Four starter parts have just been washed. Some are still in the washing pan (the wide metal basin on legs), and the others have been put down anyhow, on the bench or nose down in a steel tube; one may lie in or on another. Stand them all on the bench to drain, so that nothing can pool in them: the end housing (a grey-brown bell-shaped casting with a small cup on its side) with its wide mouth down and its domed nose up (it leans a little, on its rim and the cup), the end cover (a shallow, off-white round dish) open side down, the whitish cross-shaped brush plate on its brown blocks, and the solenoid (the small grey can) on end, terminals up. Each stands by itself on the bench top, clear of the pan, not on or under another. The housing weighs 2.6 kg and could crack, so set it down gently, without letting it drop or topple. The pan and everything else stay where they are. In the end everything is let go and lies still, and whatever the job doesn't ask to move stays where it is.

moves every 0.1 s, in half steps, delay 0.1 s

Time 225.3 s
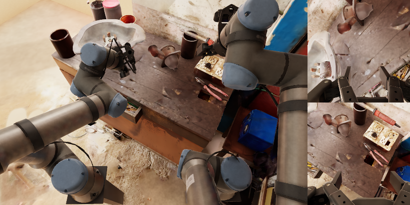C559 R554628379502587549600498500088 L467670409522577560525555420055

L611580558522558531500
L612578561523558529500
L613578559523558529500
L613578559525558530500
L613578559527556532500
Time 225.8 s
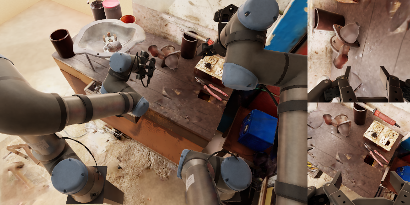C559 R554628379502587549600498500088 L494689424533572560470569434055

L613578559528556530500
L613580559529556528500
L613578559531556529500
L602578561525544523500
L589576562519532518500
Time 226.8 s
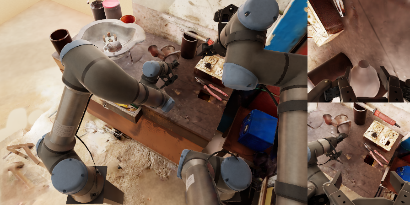C559 R554628379502587549600498500088 L527716445545566560429567478055

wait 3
L507512510
L516522519499502502500
L521530525
L521530525
L518528523
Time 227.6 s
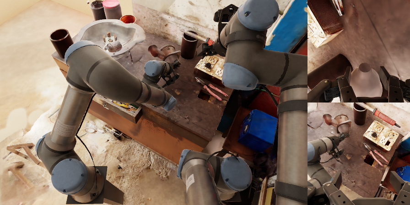C559 R554628379502587549600498500088 L531721449545567559429567479055

L516526522
L511516513500500500460
L505508506500500500460
L501500498500500500460
L501500498500500500464
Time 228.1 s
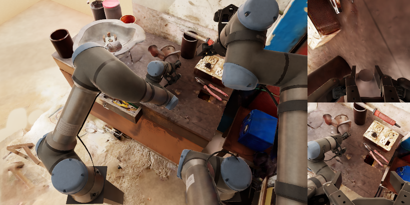C559 R554628379502587549600498500088 L533724452545567559429567479031

L500500500500500500473
L500500500500500500473
L500500500500500500473
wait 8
L502496494497500498490
L504492488492498497490
L509492474492500497490
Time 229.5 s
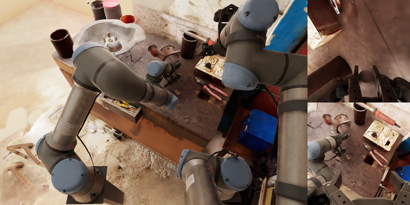C559 R554628379502587549600498500088 L533724451545567559429567478027

L513490465
L520492452
L521492446
L521492444
L522492442
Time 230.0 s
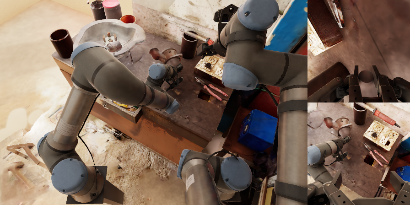C559 R554628379502587549600498500088 L536724441545569557429566476027

L521492444
L522494442
L521494444
L522494442
L521492444
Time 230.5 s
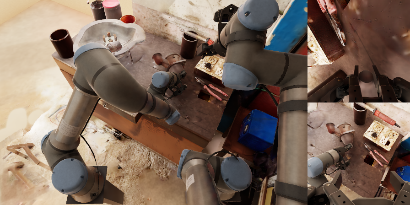C559 R554628379502587549600498500088 L539724430545569557429566476027

L521492444
L518492454
L515494462
L510494480
L507494490
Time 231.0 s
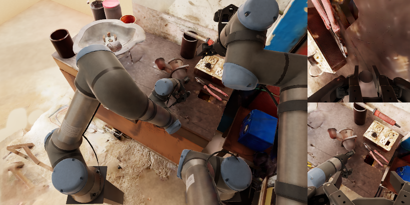C559 R554628379502587549600498500088 L543723419545569557429566476027

L503494500
L503494500
L503494500
L503494500
L503494500
L503496500
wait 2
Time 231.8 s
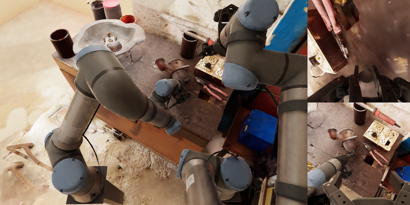C559 R554628379502587549600498500088 L543723419545568557429567476027

hold
L508488506495490489490
L515476513491480481490
L521466522487470471490
L520466527488466469490
L519466531490464466490
L515470533492462467490
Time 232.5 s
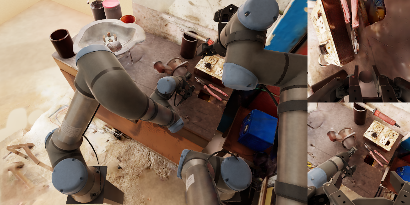C559 R554628379502587549600498500088 L547716423547563562452577458027

L511474533493462468490
L508476533493462468490
L504476535494462471490
L501476536494462471490
L495474538492462470490
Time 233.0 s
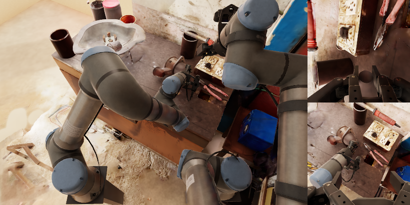C559 R554628379502587549600498500088 L550709430543556571483582446027

L491472540489464467490
L483470544481472469490
L476470544473482473490
L470470542469492475490
L468472541468496477490
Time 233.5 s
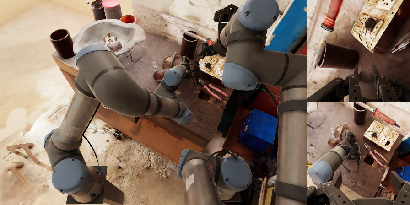C559 R554628379502587549600498500088 L547701439541557571516572433027

L473480535472498480490
L477486528478498486490
L487496515487500493490
L493502507
L496504502
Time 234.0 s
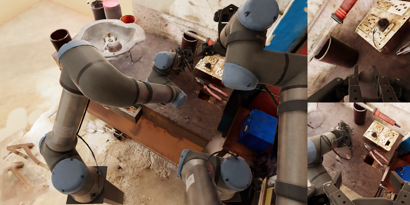C559 R554628379502587549600498500088 L543697445547562562524559423027

L497504500
L497504500
L497504500
L497504500
L497504500
L497504500
L497504500
L497504500
L497504500
L497504500
L490500510494500495514
L483496520487500491508
L479494529481498486509
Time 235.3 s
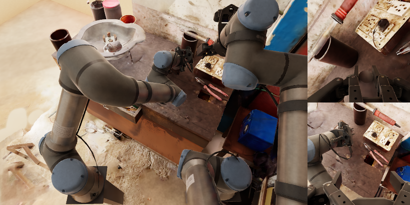C559 R554628379502587549600498500088 L542697445548563561524557422030

L482492529481498486500
L483492527479500485500
L480496528481500486500
L480498528479500485500
L480498528481500486500
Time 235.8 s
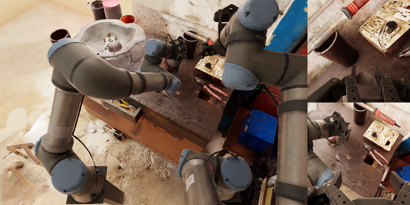C559 R554628379502587549600498500088 L538695452555565552530542414035

L481500526479500485500
L481500526481500486500
L480502528479500485500
L480504528481500486500
L478504526481500486500
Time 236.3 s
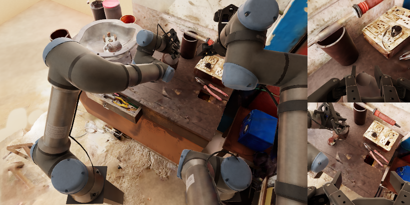C559 R554628379502587549600498500088 L533693458563566541534525409036

L480506525481500486500
L480506525481500486509
L481506523481500486509
L482506522483500486513
L482506522485500487505
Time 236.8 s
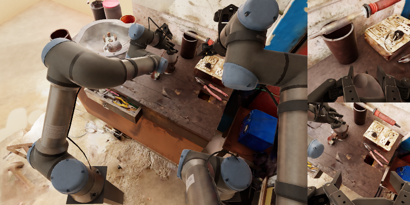C559 R554628379502587549600498500088 L529694464570564532536507407044

L483506520487498488510
L482504519487498488506
L483506517487500488510
L482506519487500488505
L489506512490500493505
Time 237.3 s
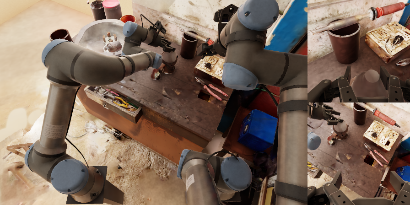C559 R554628379502587549600498500088 L525694469577559525536493407060

L494504505
L500504500
hold
hold
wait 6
L500476500500500500522
